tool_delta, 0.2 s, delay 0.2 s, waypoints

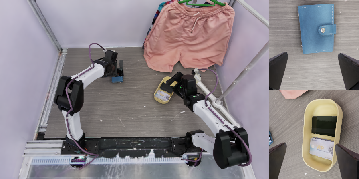R 217 825 497, -4 58 81, 74 56 -36, 90. L -150 871 613, 3 82 57, 100 -6 2, 90. Camera 949, -1 87 50, 100 2 0

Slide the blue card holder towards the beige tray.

L500510510506491499500
